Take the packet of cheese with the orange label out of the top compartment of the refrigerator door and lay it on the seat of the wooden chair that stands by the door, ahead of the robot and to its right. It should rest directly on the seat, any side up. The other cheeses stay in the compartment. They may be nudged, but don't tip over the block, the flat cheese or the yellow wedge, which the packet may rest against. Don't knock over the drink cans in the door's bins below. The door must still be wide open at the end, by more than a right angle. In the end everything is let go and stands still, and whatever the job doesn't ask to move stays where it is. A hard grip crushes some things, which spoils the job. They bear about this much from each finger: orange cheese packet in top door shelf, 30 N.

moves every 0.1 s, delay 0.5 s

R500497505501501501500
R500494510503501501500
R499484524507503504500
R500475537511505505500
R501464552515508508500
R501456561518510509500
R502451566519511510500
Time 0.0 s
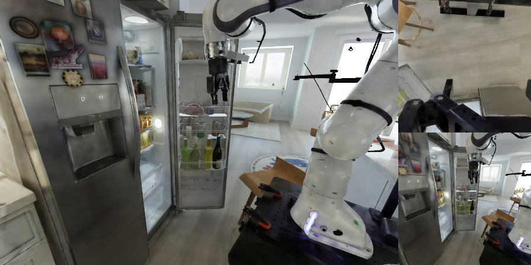C519 R524530412515599497445506417088e618460355

R502450568520511510500
R501450568520511510500
R501450568520511510500
R501451567520511510500
R500451568520511510500
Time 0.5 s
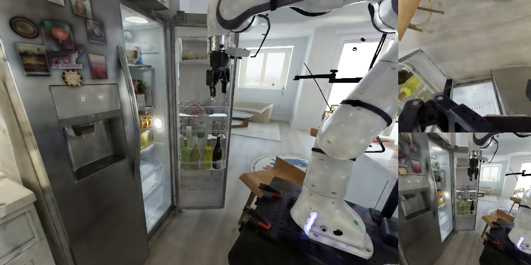C519 R523521427507599510439512422088e619460354

R499452569520511509500
R498452570519511509500
R497453571519511509500
R497453572519511509500
R497453572519511509500
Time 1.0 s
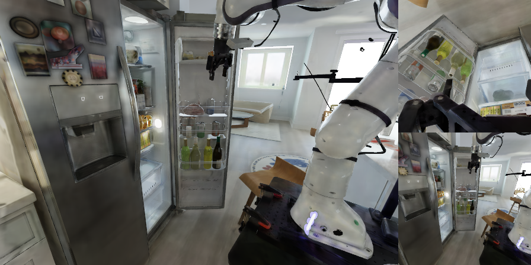C519 R524504451496594535427521435088e618460354

R497452572519511509500
R497452572519511510500
R496452573519511510500
R496452573520511510500
R496451574520511510500
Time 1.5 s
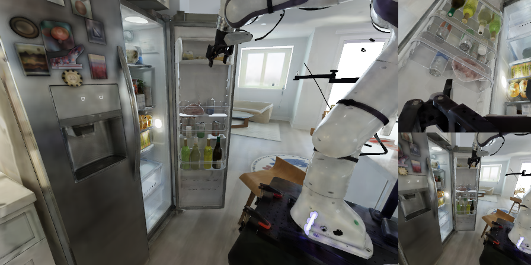C519 R524487475490581558417525450088e615459357

R496451574519510510500
R496450574519510510500
R496454569518510509500
R495458564517509508500
R495467550513507506500
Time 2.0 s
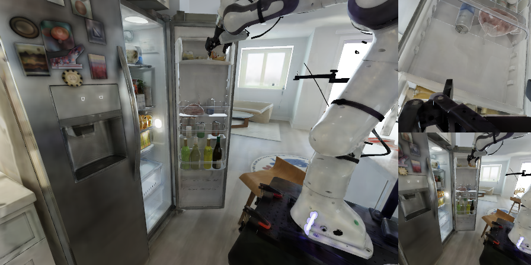C519 R524471500490563577408524468088e608459364

R495474539510505505500
R496481526506503503500
R497485516504502502500
R499489511503501501500
R500491508503501501500
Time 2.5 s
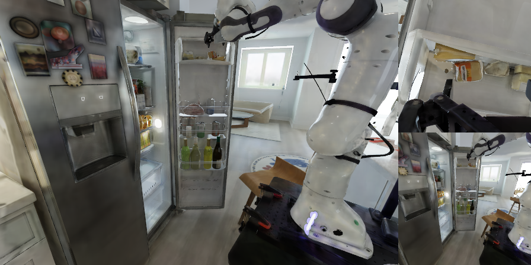C519 R524456522494544590403519484088e601460376

R500493507
R500494507
R500496506
R500498505
R500499503
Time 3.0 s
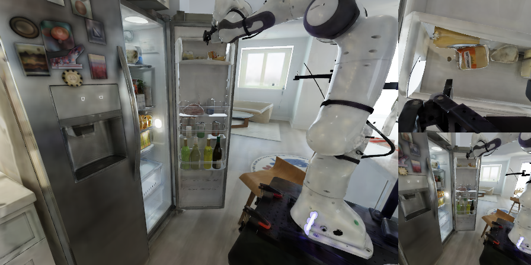C519 R523452529495540592402516487088e598462382

hold
hold
hold
hold
hold
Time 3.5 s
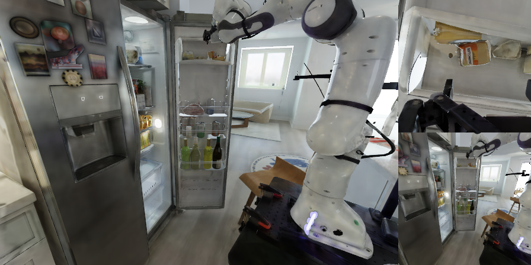C519 R523451530495538593402516488088e597462383

hold
R500504509500500498490
R499508519500500497490
R498513532500499496492
R497517542501499495500
R497513537501499495500
R496513540501499494500
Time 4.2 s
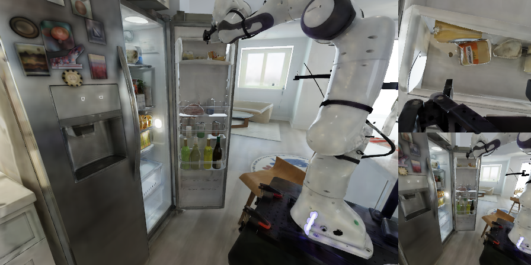C519 R523450531495537593402516489087e597463384

R495511541501498494500
R495506533501498494500
R496507534501498495500
R496507533501498496500
R496505526500498497500
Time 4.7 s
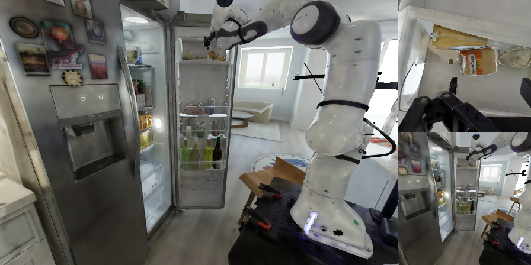C519 R523456541497537593402518489077e593466391

R496505525
R496505523
R495504521
R495504517
R495503515
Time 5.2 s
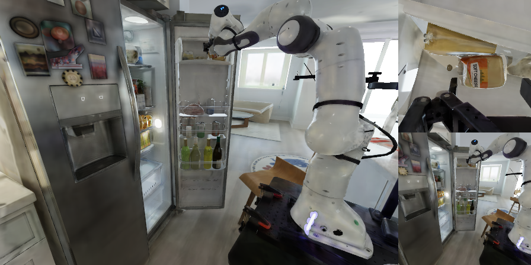C519 R523461552498536593403523490077e589471400

R496503512
R496502512
R497503511
R497503511
R497504511
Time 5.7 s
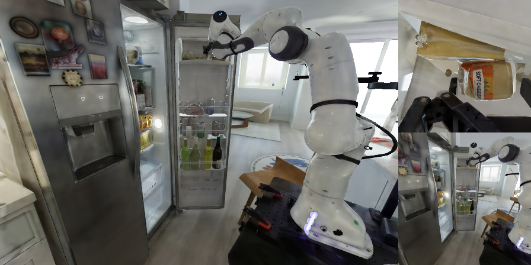C519 R523463560499536593403524490077e586475406

R497503508
R497502505
R497501502
R497500501
R497500500
